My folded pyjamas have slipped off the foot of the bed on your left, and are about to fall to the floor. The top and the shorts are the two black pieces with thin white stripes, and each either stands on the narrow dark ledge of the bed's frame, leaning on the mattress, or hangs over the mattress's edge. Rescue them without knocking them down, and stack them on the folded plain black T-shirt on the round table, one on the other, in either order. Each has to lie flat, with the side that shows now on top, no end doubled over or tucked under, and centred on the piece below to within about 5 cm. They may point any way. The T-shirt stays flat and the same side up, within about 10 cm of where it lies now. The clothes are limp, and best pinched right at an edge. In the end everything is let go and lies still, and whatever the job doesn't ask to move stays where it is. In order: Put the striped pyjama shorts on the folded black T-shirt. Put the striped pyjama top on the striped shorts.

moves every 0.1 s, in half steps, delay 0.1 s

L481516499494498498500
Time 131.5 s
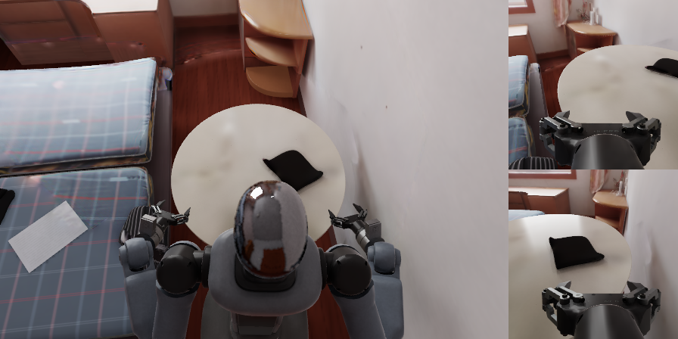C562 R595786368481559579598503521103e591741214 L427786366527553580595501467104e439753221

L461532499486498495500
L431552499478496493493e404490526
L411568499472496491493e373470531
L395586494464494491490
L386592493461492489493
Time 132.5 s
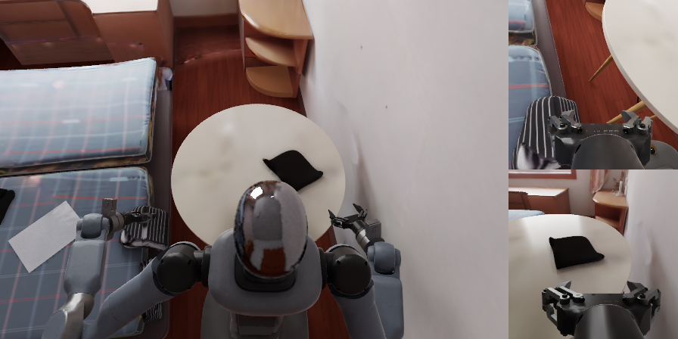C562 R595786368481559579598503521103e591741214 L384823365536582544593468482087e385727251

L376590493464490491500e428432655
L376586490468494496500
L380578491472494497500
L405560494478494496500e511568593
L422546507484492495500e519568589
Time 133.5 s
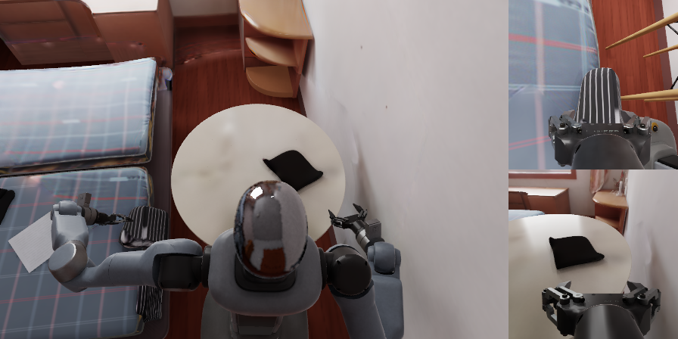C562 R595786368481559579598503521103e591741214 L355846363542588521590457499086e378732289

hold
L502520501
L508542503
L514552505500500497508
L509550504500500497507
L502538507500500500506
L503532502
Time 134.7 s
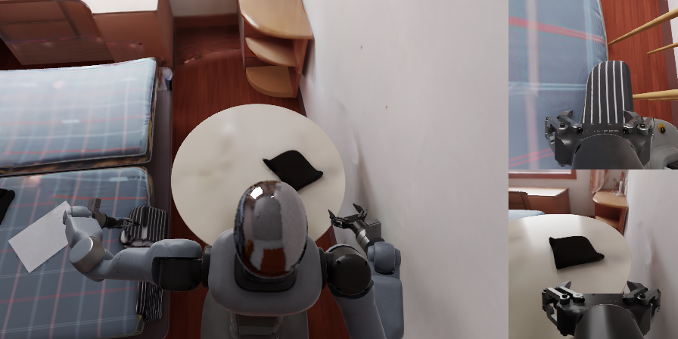C562 R595786368481559579598503521103e591741214 L357863364542588521590457498094e384742297

L501506498e498494503
L504506498500500500460e496492502
L502506497500500500460
L507506498500502500460
L499508494499502504460
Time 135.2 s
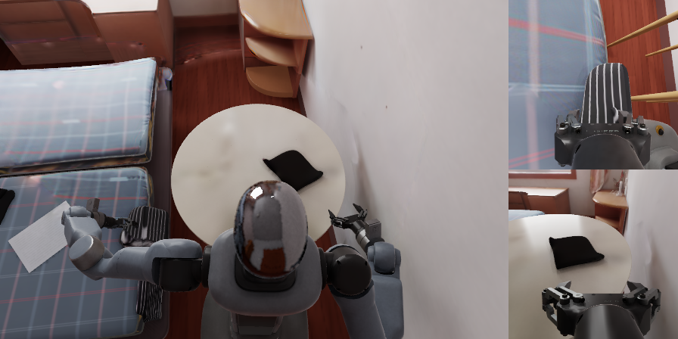C562 R595786368481559579598503521103e591741214 L357862364543587522590456499069e383742298

L500506497499500502460
L500506497499500502460e505508506
L500508497
L500506497
L500506497
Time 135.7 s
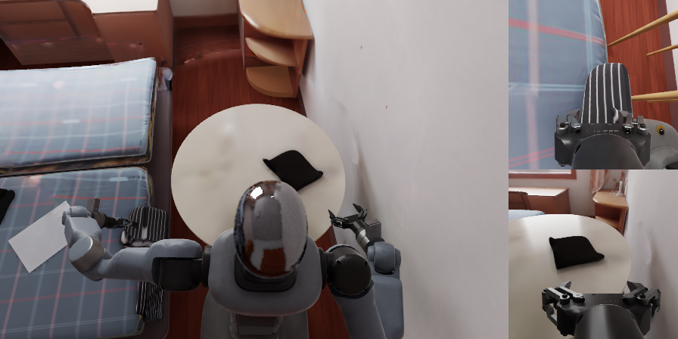C562 R595786368481559579598503521103e591741214 L357862364543588521590456499069e383742297

L500508497
L500506497
L500506497
L500506497
L500506497
L500506497
L500506497
L500506497
L500506497
L500506497
L500504497
L500502497
hold
L500500497
L500498497
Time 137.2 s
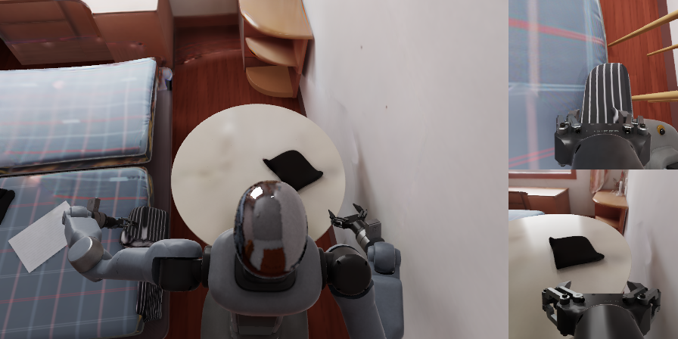C562 R595786368481559579598503521103e591741214 L357862364542588521590457499069e383741297

L500496497
hold
hold
hold
hold
L499498502500500500516
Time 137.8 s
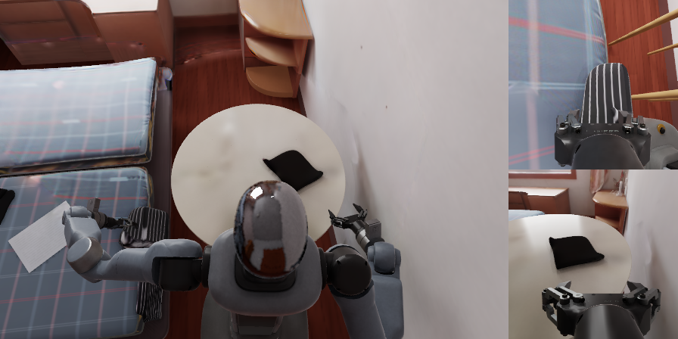C562 R595786368481559579598503521103e591741214 L357862363542588521590457499069e383741296

L499498502500500500516
L499500502500500500514
L500500500500500500505
hold
hold
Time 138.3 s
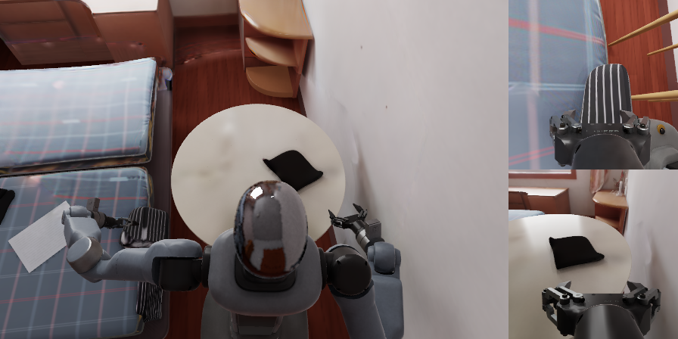C562 R595786368481559579598503521103e591741214 L357861363542588521590457499084e383741296

hold
L494502498
L488502499
L487502500
L489502502
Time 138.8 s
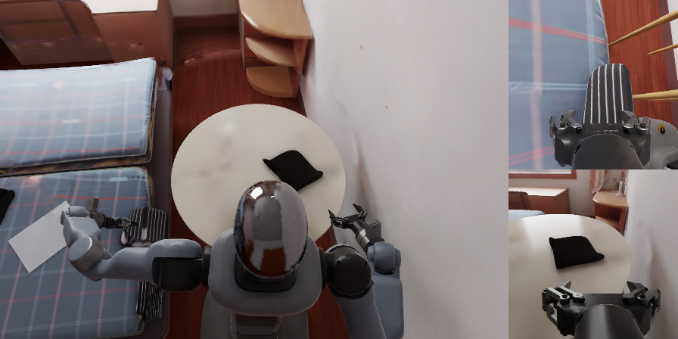C562 R595786368481559579598503521103e591741214 L356862363542588521590457499084e383741297

L494500501500500500460
L498500499500500500460
L498502499500500500460
L492504497499500504460
L496508495499500504460
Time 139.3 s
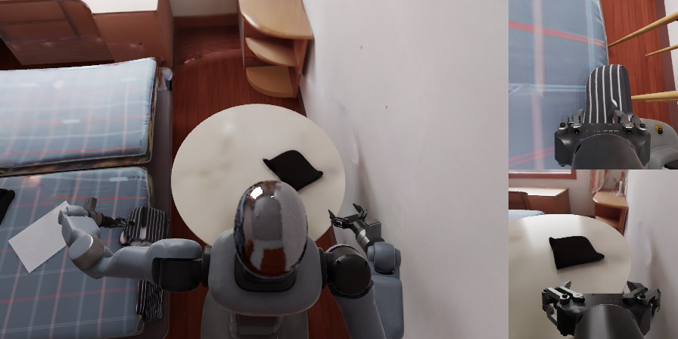C562 R595786368481559579598503521103e591741214 L355860364543588521590456499054e383741299

L496508495499500502460
L495508496499500502460e501502508
L495508496
L496508495
L496506495
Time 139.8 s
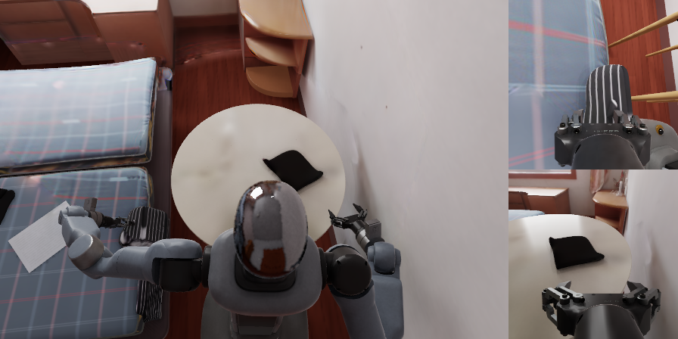C562 R595786368481559579598503521103e591741214 L355861364543587522590456499054e383741299

L496506495
L496508495
L495508496
L495506496
L496508495
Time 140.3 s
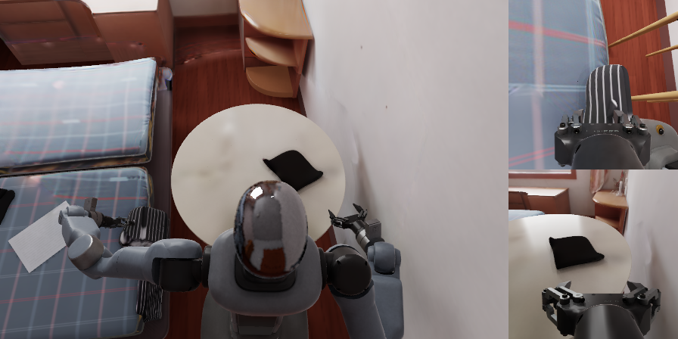C562 R595786368481559579598503521103e591741214 L355861364543587522590456499054e383741299

L496508495
L496506495
L495506496
L496508495
L496508495
L496496495
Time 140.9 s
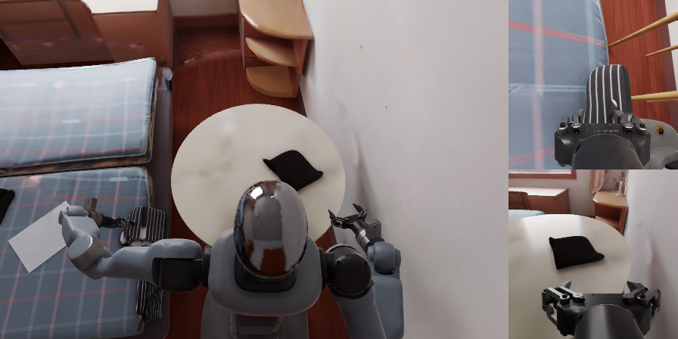C562 R595786368481559579598503521103e591741214 L355860364543588522590456499054e382740298

L496486495
L499478494
L499478494499502502460
L504468498500502500462
L502454504500500500462
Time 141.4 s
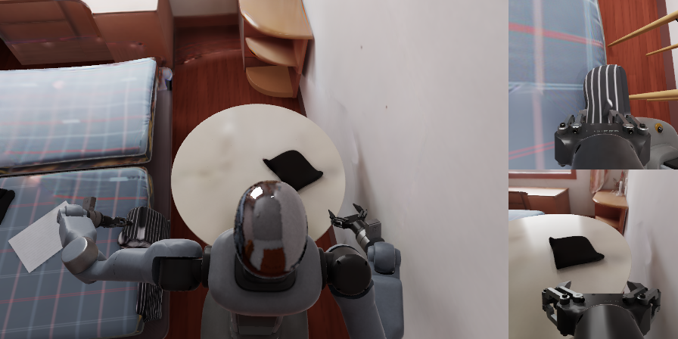C562 R595786368481559579598503521103e591741214 L355855363542588521590457499039e380735294

L506450505500500500462
L514450505502500497490
L521440505502496491490
L524430508500490487490e480438487
L521434508501490488490e482438494
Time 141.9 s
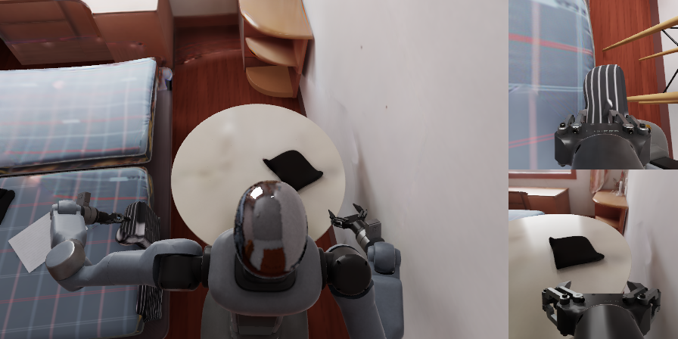C562 R595786368481559579598503521103e591741214 L359840365546585525587452504039e375725289

L517450500500494490490
L515478496498498493490
L506494499
hold
L500496503
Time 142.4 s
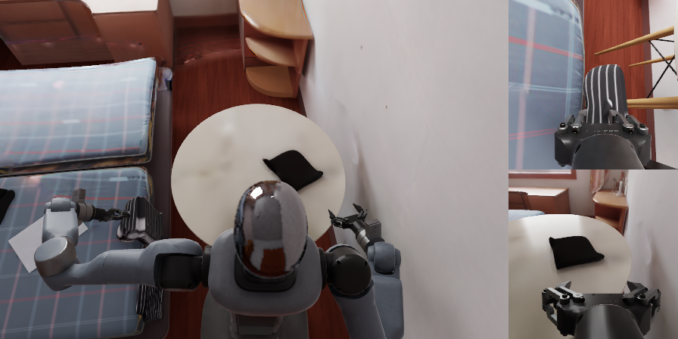C562 R595786368481559579598503521103e591741214 L361834364549583525585448506039e373717288

hold
hold
hold
hold
hold
L507488500501492498490
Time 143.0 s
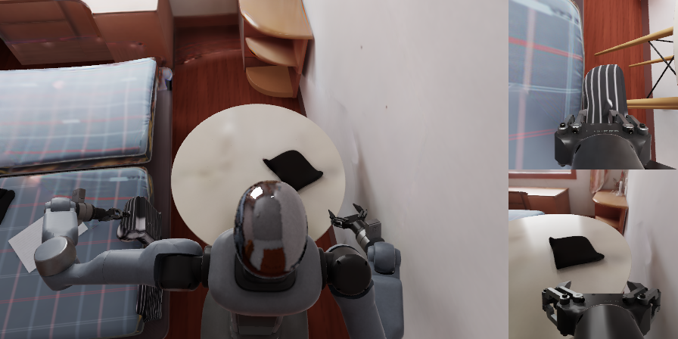C562 R595786368481559579598503521103e591741214 L361834365549583525585448506039e373714288

L513474500504486495490
L519462494502480494490
L525456493502474491490
L531446488500470490490
L531442481500464487490
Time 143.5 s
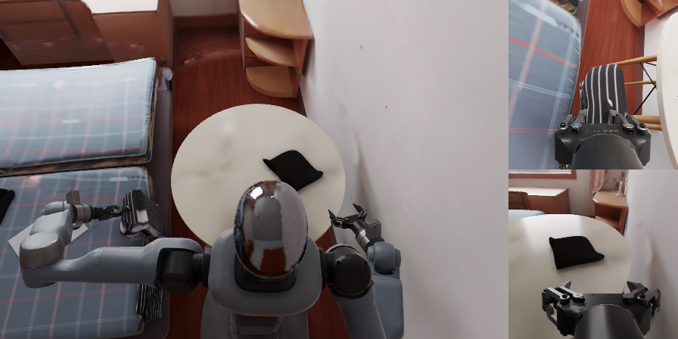C562 R595786368481559579598503521103e591741214 L365821367547578542577441524039e372694290

L528440476498464489490
L522440477500462490490
L515432486503458490490
L508430489502458491490
L500428490502458494490
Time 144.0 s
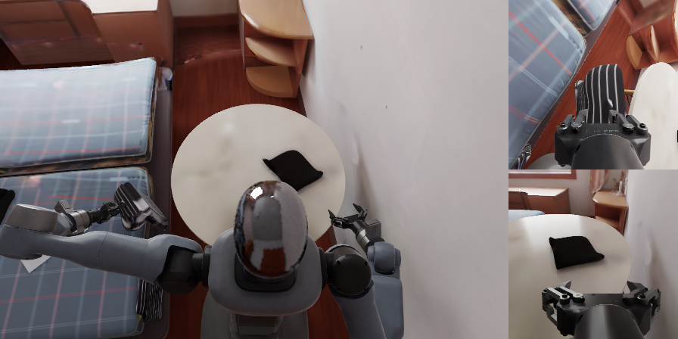C562 R595786368481559579598503521103e591741214 L367803363533573560557434548039e379665296

L495426494504458495490
L497424498505458494490
L498420503506458492490e524454363
L509406519510462493490e509534211
L521380545519458491490e516670121
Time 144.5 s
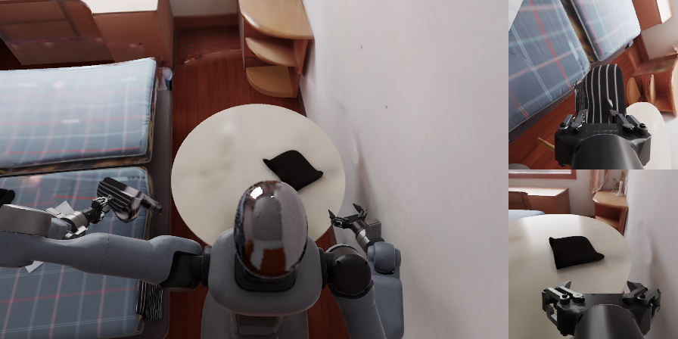C562 R595786368481559579598503521103e591741214 L364786362513571570536431563038e387651284

L544362572526462489490e527776147
L571350589528466486490e532868208
L618358607530478483490e528882294
L656362618531490481490e519862380
L694386614527506483490e506786452
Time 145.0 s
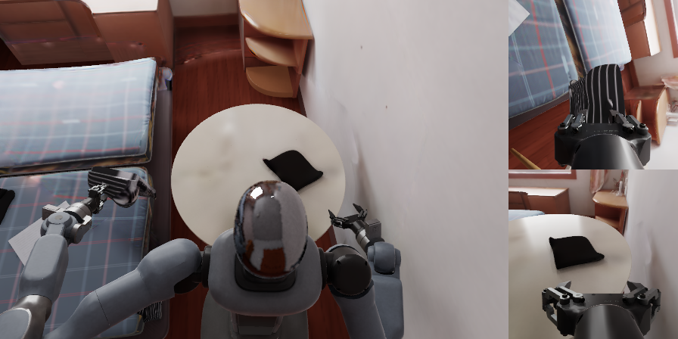C562 R595786368481559579598503521103e591741214 L370768371499563578521424562039e389681239

L714410604524520488490e491696506
L704440581519528491490e476596539
L662476550510526497490
L625500533503522500490
L631498535504524498490
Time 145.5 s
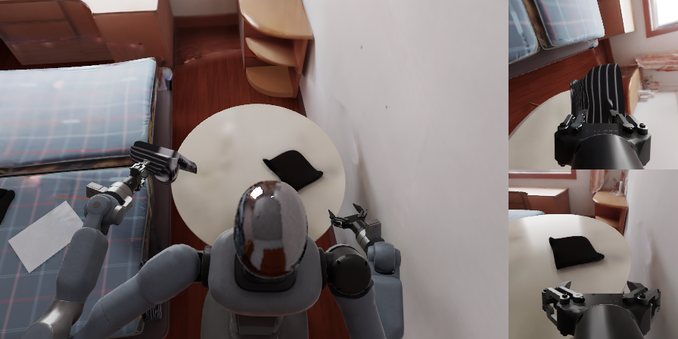C562 R595786368481559579598503521103e591741214 L409758388516553583524416549038e386709240

L627500534504522498490
L629500531503522500490
L629500531503522500490
L629500531503522500490
L626502528502522501490
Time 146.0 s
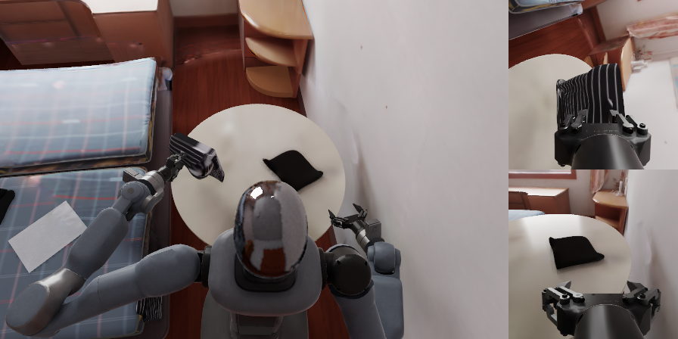C562 R595786368481559579598503521103e591741214 L442758398532551580532415542038e376705262

L627500527502522501490
L627500527502520501490
L627502527500520503490
L624506527499520502490
L625510525497520500490
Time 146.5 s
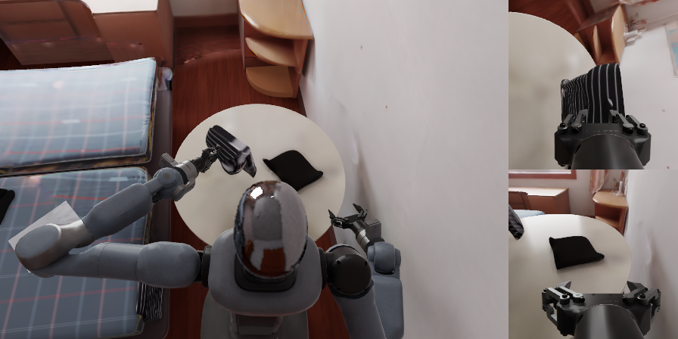C562 R595786368481559579598503521103e591741214 L475758405546550573540415533038e373700296

L621508528496518502490
L620502529498518503490
L622498533500518503490e561562620
L622500530499518504490e572578611
L624504527498516503490
